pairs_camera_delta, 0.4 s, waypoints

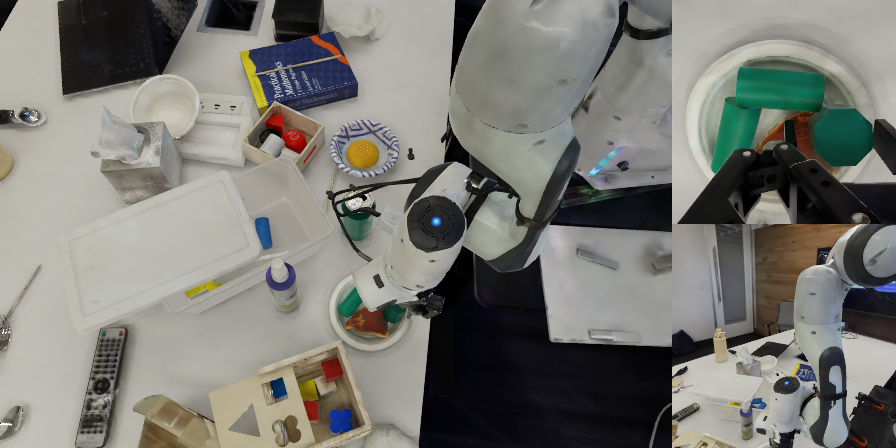R 107 150 879, -4 44 90, 93 35 -13, 59. Camera 894, 0 -45 -89

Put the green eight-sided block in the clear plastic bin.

position x=+0 y=+1 z=-1 rotation rx=+0.1 ry=-0.4 rz=+0.2 grip=-53
